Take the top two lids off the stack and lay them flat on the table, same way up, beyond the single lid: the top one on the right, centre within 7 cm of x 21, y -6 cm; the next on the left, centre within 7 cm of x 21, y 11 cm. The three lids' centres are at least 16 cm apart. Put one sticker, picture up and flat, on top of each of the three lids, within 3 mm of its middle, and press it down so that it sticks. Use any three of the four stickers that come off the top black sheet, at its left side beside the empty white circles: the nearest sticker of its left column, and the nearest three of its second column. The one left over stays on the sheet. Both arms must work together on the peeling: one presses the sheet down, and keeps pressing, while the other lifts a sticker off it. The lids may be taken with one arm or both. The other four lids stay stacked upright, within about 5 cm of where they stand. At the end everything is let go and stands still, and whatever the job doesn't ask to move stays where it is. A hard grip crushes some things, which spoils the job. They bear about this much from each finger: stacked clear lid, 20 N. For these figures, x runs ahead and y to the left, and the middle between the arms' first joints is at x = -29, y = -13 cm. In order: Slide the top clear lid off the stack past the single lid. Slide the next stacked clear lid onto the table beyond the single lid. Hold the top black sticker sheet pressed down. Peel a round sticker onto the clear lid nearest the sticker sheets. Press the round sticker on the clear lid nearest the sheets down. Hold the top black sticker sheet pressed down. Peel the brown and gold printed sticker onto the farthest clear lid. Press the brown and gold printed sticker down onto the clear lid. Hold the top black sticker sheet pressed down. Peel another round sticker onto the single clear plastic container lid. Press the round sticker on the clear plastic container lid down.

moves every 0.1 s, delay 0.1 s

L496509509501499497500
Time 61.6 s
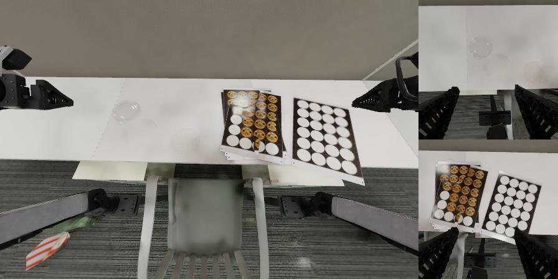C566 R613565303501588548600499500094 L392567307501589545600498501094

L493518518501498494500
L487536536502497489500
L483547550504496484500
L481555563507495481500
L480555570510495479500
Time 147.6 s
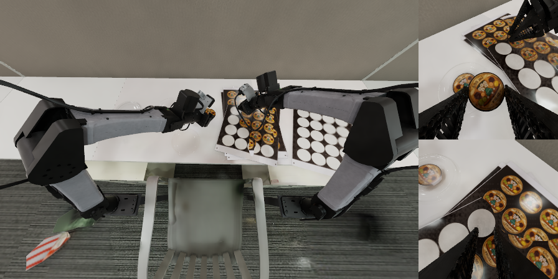C566 R546629354462580547573495568032 L499623341553562558575497434061

R513458470504510506516 L415491531501477501500
R512464470503510506524 L415493530501477501500
R511462473505511507516 L415495528501477502500
R509468479507510507520 L420495525501479502500
R507477482508509507512 L425494522501480502500
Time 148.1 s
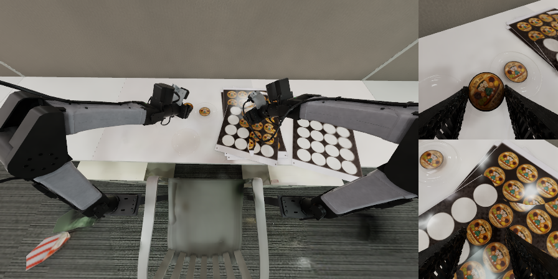C566 R555629338469584545581498559070 L469627354535566567589497455061

R499487494510506508507 L439495517502485501500
R491491507512503509500 L449497512502489501500
R485477518515501509500 L459503507502493501500
R483469522516500509500 L464508505502496501500
R483468520514500508500 L475507501
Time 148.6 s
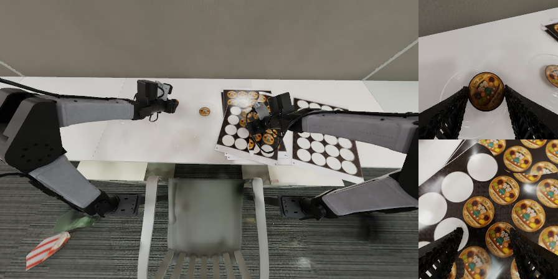C566 R560636331473585545584499554079 L450629362525565572595498469061

R485470516512500508500 L484507498
R485471514511500507500 L492506495
R486472513510500507500 L493508493
R488474512509499506500 L493509492498500502500
R491476510508499505500 L493510492497500502500
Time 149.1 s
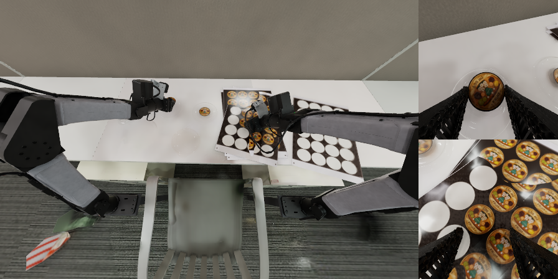C566 R558634333471582549585498553079 L446628364524563574595498470061

R494478508506500504500 L493508493498500502500
R496482506505500503500 L495503497
R497489503503500502500 L496501498
R498496502 L498498500
L499497500
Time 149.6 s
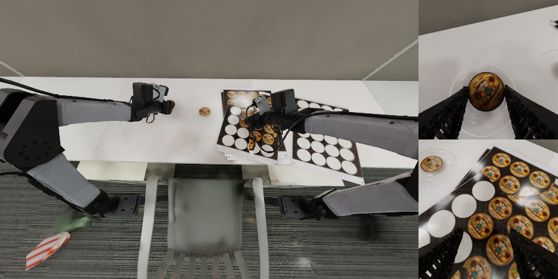C566 R556629335468578555585498552079 L445631362523565572595499470061

L499497500
L499497500
L499497500
L500497500
L500496501
L500496501
L500496501
L500496501
L500496501
L500496501
L500496501
L500496501
R500502499 L500497501
R500502499 L500497501
L497498501
R500502499 L495499501
L495502501
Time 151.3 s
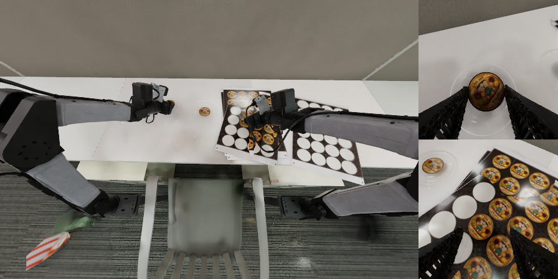C566 R556628335468577555585498553079 L445631362523565572595499470061

L496506500
L500508499
L501511499
L502513499
L502516499
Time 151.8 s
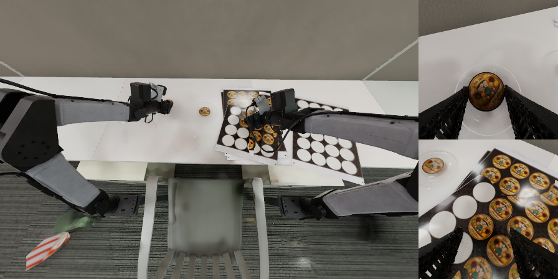C566 R556628335468577555585498553079 L443631363522565573596500471061

L502516498
L502517498
L501517497497501500500
L501518497497501500500
L501518497497501500500
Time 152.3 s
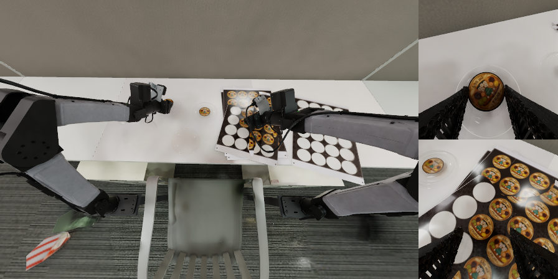C566 R556628335468577555585498553079 L443630363522563574596500471061

L501518496497501500500
L501518497497501500500
L501517497497500500500
L500512498
L500505499
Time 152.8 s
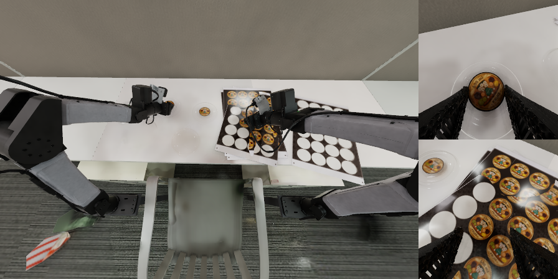C566 R556628335468577555585498553079 L443634362523565573596499470061

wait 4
L501501500
L501503499
L501503499
L501503499
L501503498
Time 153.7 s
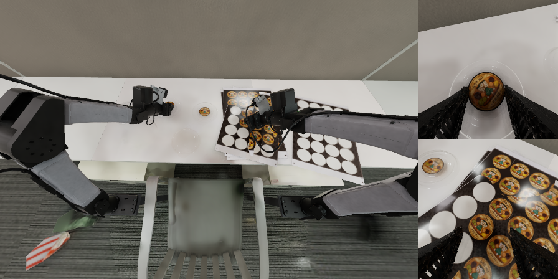C566 R556628335468577555585498553079 L443635362523564573596499470061

L500503498
L500503498
L500503499
L501501499
hold
hold
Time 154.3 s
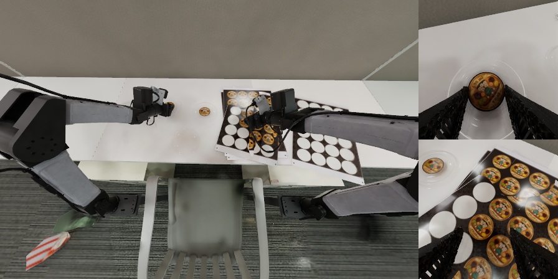C566 R556628335468577555585498553079 L443636362523565573596499470061

hold
L499499500500500500516
L499499500500500501516
L500500500500500501510
hold
hold
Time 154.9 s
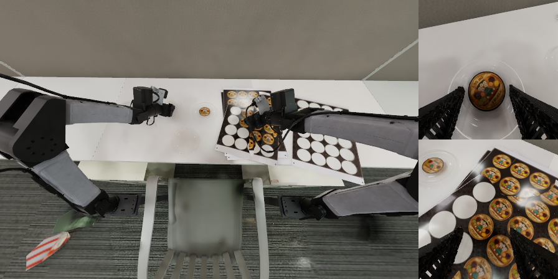C566 R556629335468577555585498553079 L443636362523565573596499471076

hold
L499499501
L499499500
L499494500
L499490500
L499485500
L500480501
L501479502
L501478503
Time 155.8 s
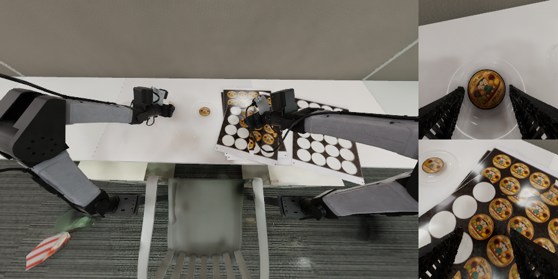C566 R556629335468577555585498553079 L443636361523566571596499471076

L500478503
L500478503
L500478503
L501478503
L501479505503500499500
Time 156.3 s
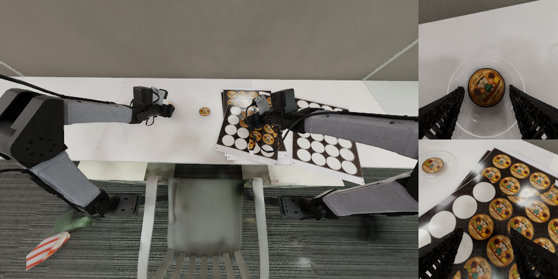C566 R556629335468577555585498553079 L442636361522567570596499471076

L502482506503500499500
L501490505
L501498501
hold
L500502499
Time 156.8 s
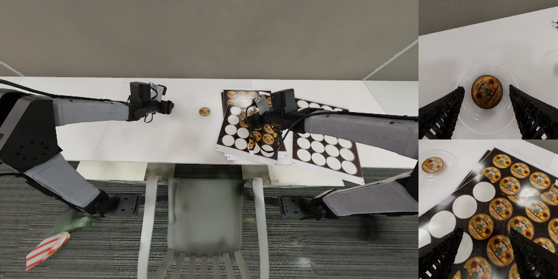C566 R556629335468577555585498553079 L443631362523565572596499471076

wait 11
L500501500500500500479
L501501501500500500479
L501502502500500500466
L501502502500500500477
L501505502500500500470
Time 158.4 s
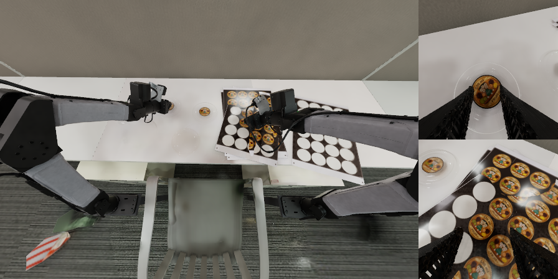C566 R556629335468577555585498553079 L443631362523565572596499471045

L501508502500500500481
L501512502500500500490
L501515502
L501518502
L501522501
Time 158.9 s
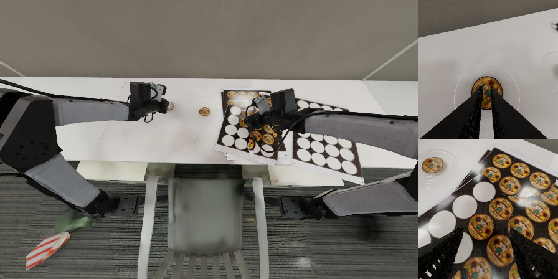C566 R556629335468577555585498553079 L443630363523564573596499471016

L500527498
L499529496
L499528495
L499526495
L499523496
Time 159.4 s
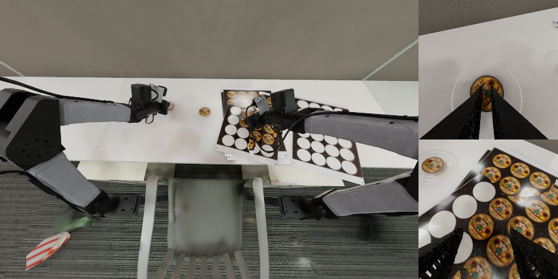C566 R556629335468577555585498553079 L443632363523564574596499471016

L499522497
L500521498
L500521497
L499521497
L499520497
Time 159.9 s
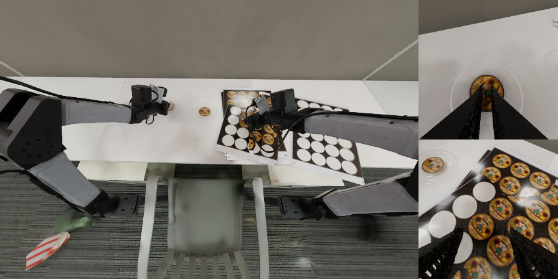C566 R556629335468577555585498553079 L443633363523563574596499471016

L499518496497500501500
L499511497
L499508497
L499508497
L499508496
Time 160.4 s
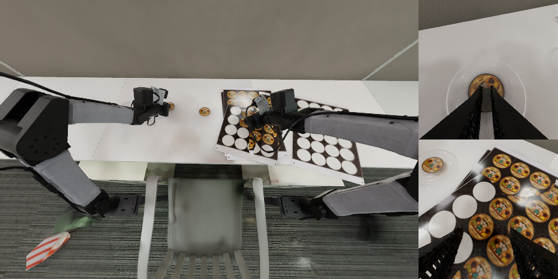C566 R556629335468577555585498553079 L443636363523563574596499471016

L499507496
L499507496
L499507496
L499507496
L499507496
L499506496
L499506496
L499506496
L499506496
L499506496
L499506496
L499506497
L499505497
L499504498
L502483506505500498500
L505461515511500496500
L506446517514500496500
L506431520516500495500
L518426509514503496500
L531421500512507497500
L551422487511512498500
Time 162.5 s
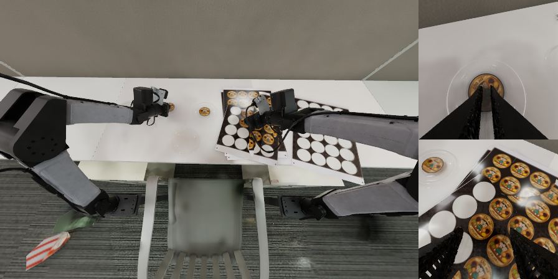C566 R556629335468577555585498553079 L444635361524566572595499469016

L564425478511515498500
L571432471510517499500
L572438468508518500500
L571438467507518500500
L571435469507517499500
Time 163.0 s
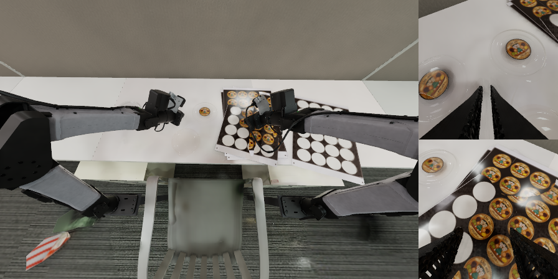C566 R556629335468577555585498553079 L468632341535574558586500448016

L572430469507517498495
L573428467506517497495
L574431465505517496500
L573439463503517496500
L571453462501516497500
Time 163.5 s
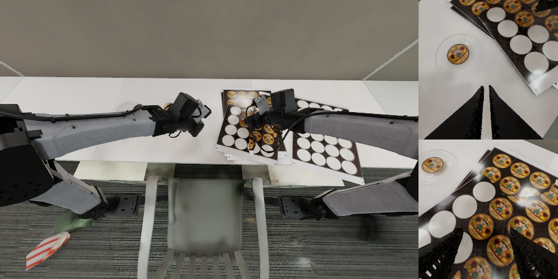C566 R556629335468577555585498553079 L495623321542580542568502427011

L569467461498515499500
L560486469497512499500
L553496479498510497500
R500503500 L541506497500505494500
R501506499 L537510509502502491500
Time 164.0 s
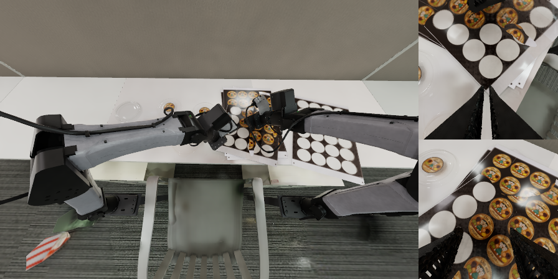C566 R556629335468577555585498553079 L516626305541587528552503415011

R501508499 L531496514504500488500
R500509500 L532478516506500484500
R499504503 L533461517507500482500
R498499505 L532459517507500482500
R498496506503500501500 L530460516507500483500
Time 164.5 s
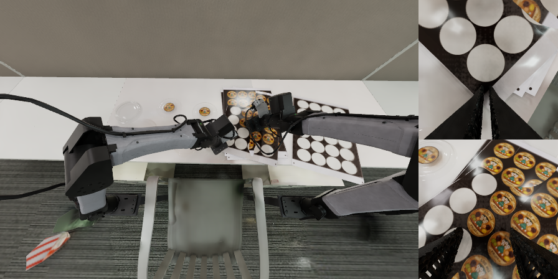C566 R557633333469579552585499553079 L517638304536590524551503414011

R498495506503499501500 L530460515507500483500
R498496505 L529460515506500483500
R498495505 L528461515506500484500
R498496505 L526462513506500485500
R499497504 L522466511505500487500
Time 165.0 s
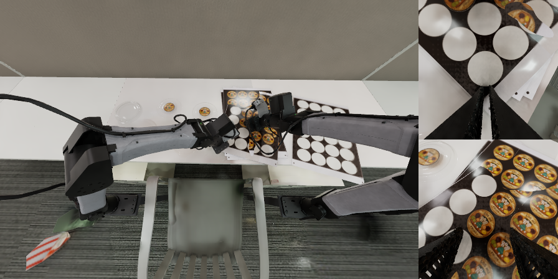C566 R556632334469579553585498553079 L520636305540588526551502414011

R499498503 L515474508504499490500
R499498502 L509480505503499493500
R499498501 L505483504502500496500
R499498501 L502485502502500497500
L501488502
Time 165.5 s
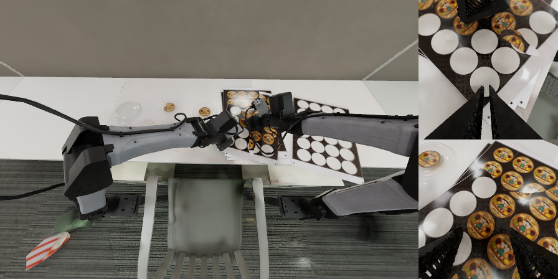C566 R556632335468578554585498553079 L524631307547583528551500414011

L499493501
hold
L497505500
L497506500
L497506500
L498506499
L498506499
L498505499
L498505499
L498505499
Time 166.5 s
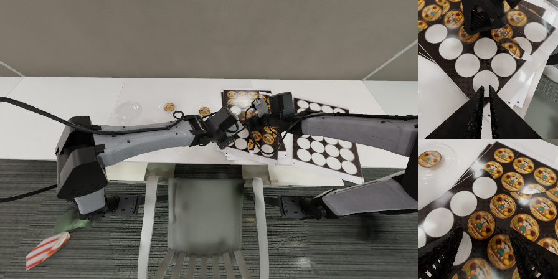C566 R556632335468578554585498553079 L525627308550582530551500414011

L498505499
L498505499
L498505499
L498513499
L498520499
L499525499
L500525500
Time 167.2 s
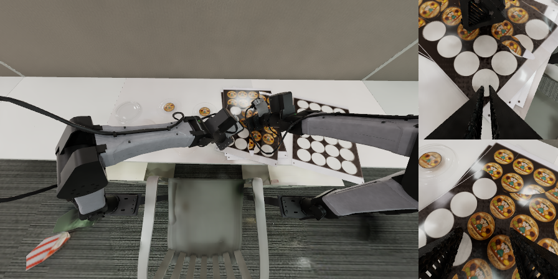C566 R556632335468578554585498553079 L524629307549582529551500414011

L501524501
L501525501
L500527500
L499529500
L497530499498500503500
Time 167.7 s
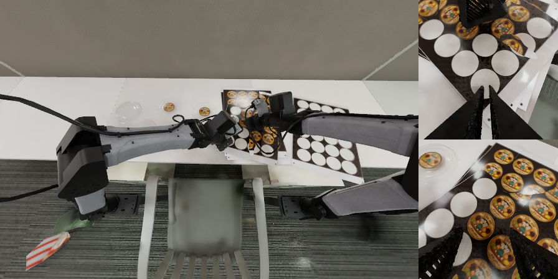C566 R556632335468578554585498553079 L524631307551581530551500414011

L497529498498500503500
L501525499
L506523500
L510521500
L514516501
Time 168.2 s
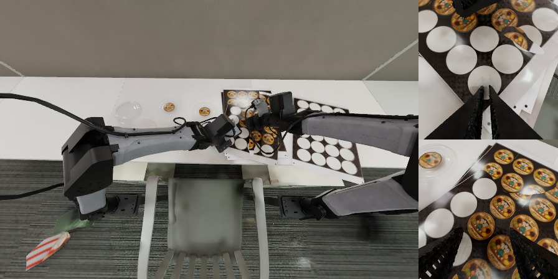C566 R556632335468578554585498553079 L524636307549582529551500414011

L517510502
L516508502
L511511499
L505515496498499503500
L501518494498499504500
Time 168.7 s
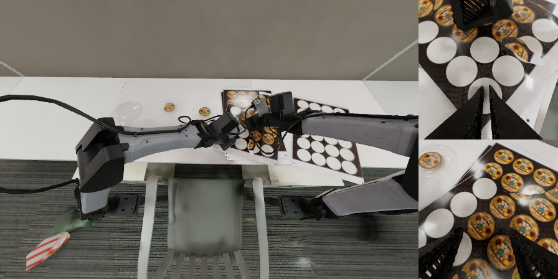C566 R556632335468578554585498553079 L529635310552580531551500414011

L501518494498500504500
L501517494498500504500
L501517494498500504500
L501515494498500504500
L500508497
L499506498
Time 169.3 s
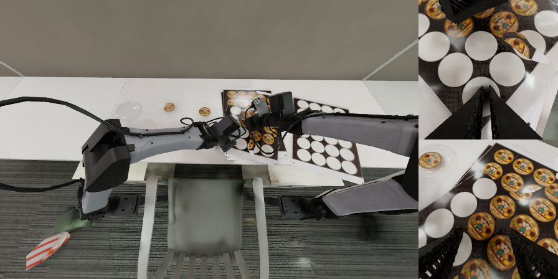C566 R556632335468578554585498553079 L530638308550581529551500414011

L498505499
L498505499
L498505499
L498505499
L498505499
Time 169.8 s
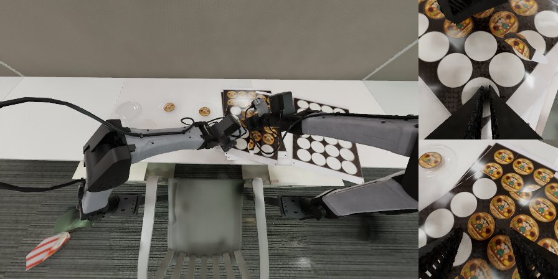C566 R556632335468578554584498553079 L530638308550582529551500414011

L498505499
L498505499
L498505499
L498504499
L498504499
L498504499
L498504499
R497503499 L498504499
R494506499 L498504499
R493508499 L498504499
R490511499 L498504499
R493510500 L498504499
R496506503 L498504499
R498502505502503501500 L498504499
R499501505502503501500 L498504499
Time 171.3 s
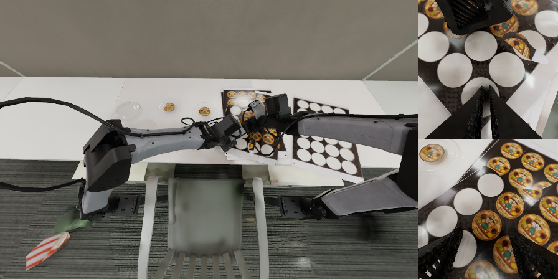C566 R553634333467579551583499556079 L530638308550582529551500414011

R499501505502503502500 L498504499
R499501505502503501500 L498504499
R499502504502502501500 L498504499
R500502502 L498504499
L498504499
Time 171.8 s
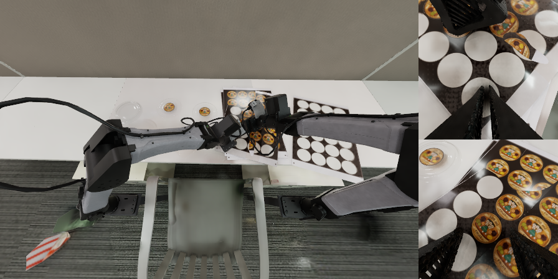C566 R553634334467578553584499554079 L530638308550582529551500414011

R501502499 L498504499
R501503498 L498504499
R501504497 L498504499
R502504497 L498504499
R502504497 L498504499
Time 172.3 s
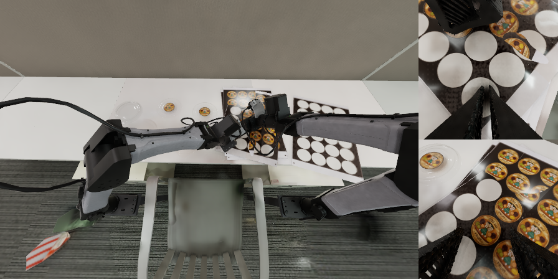C566 R553634335467577555585499553079 L530638308550582529551500414011

R502503497 L498504499
R501502498 L498504499
L498504499
L498504499
L498504499
R501504499 L498504499
R500508499 L498504499
R500510500 L498504499
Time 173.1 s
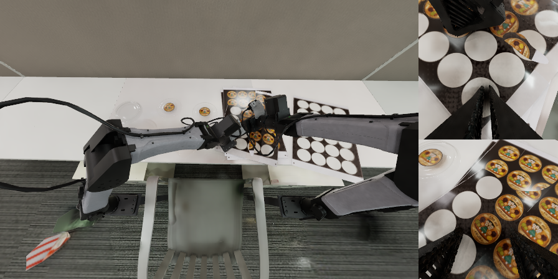C566 R553635334467577554585499553079 L530638308550582529551500414011

R500510501 L498504499
R499507502 L498504499
R499505502 L498504499
R500505501 L498504499
R501508499 L498504499
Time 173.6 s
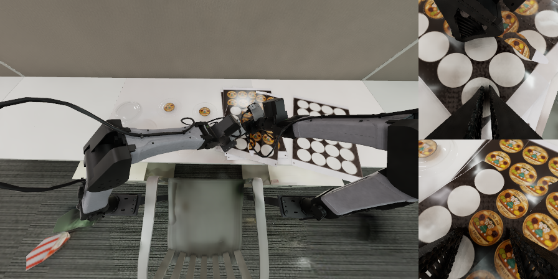C566 R553639334467578554585499553079 L530638308550582529551500414011

R501508499 L498504499
R501507498 L498504499
R501507498 L498504499
R501508497 L498504499
R501507497 L498504499
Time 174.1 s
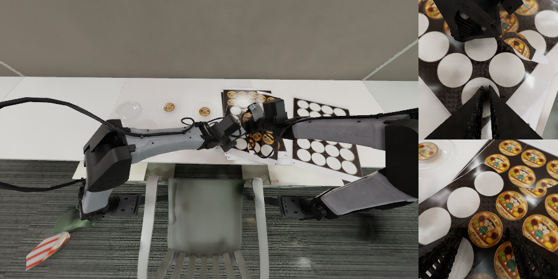C566 R553639334467576555585498553079 L530638308550582529551500414011

R501508497 L498504499
R501507497 L498504499
R501507497 L498504499
R501507497498500499495 L498504499
R501507497498500499495 L498504499
R501507497498500499494 L498504499
R501507496497500499494 L498504499
R502507495497500499494 L498504499
R502507495497500499494 L498504499
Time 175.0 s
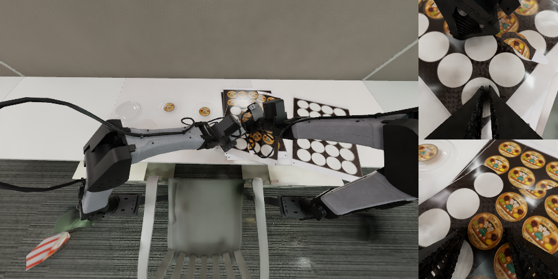C566 R553639335466576556585498553071 L530638308550582529551500414011

R502507495497500499494 L498504499
R503507494497500499494 L498504499
R503507494497500499494 L498504499
R503507494497500499494 L498504499
R503507494497500499494 L498504499
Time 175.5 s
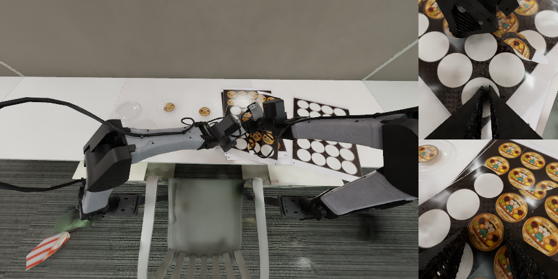C566 R553639335466575556585498553062 L530638308550582529551500414011

R503507494497500499495 L498504499
R503507494497500499495 L498504499
R503507494497500499507 L498504499
R503507494497500499500 L498504499
R503507494497500498500 L498504499
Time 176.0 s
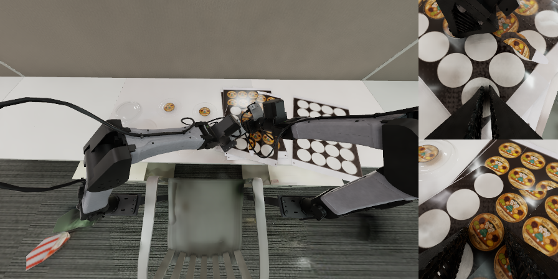C566 R553639335466575556585498553062 L530638308550582529551500414011

R503507494497500498500 L498504499
R503507494497500499500 L498504499
R503507494497500499500 L498504499
R503507494497500499500 L498504499
R503507494497500499500 L498504499
R506507495497499499500 L501504499
R509507496497498498500 L505504499
R511507497497497498500 L508504499
R512507497497496498500 L511504499
R515507498497496498500 L511504498
R517507499497496498500 L511505498
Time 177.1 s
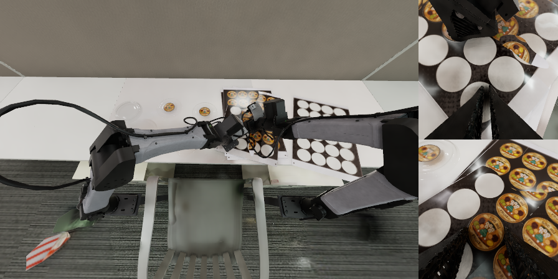C566 R553639335464575555583499556062 L532638309549582530552501415011

R516507498497497498500 L507505497
R515507498497499497500 L504505497
R515507498497501497500 L502505496
R514507498497502497500 L502505496
R514507498497502497500 L501505496
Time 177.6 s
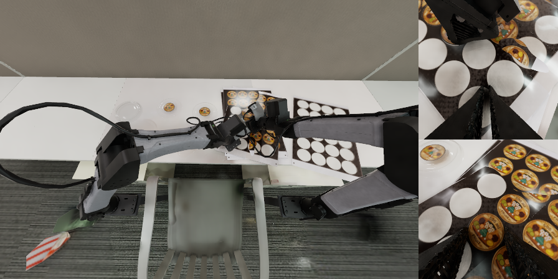C566 R553639335461575554580500559062 L534638309548582531552501415011

R515507498497502497500 L501505496
R515507498497502497500 L501505496
R514507498497502497500 L501504496
R510488509503502499500 L502504496
R507468519510502501500 L502505496
R505453523512502502500 L502505496
R504438527515502503500 L501504496
R504439526514502503500 L501505496
R503440526515502504500 L501505496
R501445525515501504500 L500505496
R500454520513500503500 L500504496
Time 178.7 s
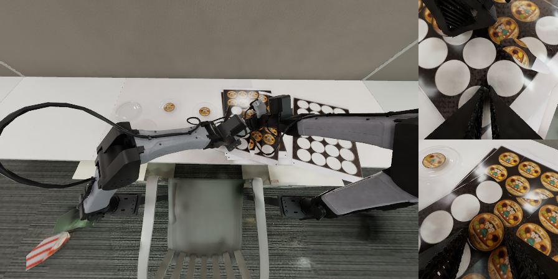C566 R554635337461574555581499558062 L534638309549582531552501415011

R499456519512500503500 L500504496
R499456519512500503500 L500505496
R499459517512500503500 L500505496
R499469512509500502500 L500505496
R499485506505500501500 L500504496
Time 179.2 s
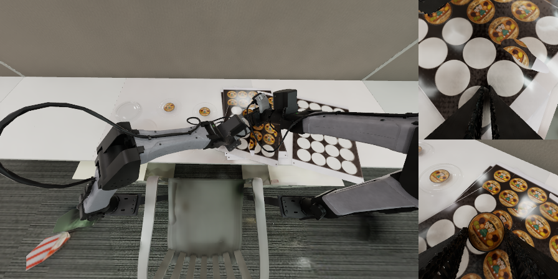C566 R554626341460568561582496558062 L534638309549582531552501415011

R499496503 L500505496
L500505496
L500505496
L511486502502501494500
L521467507505501488500
L525452509506501485500
L529438511507501483500
L507413511506497484500
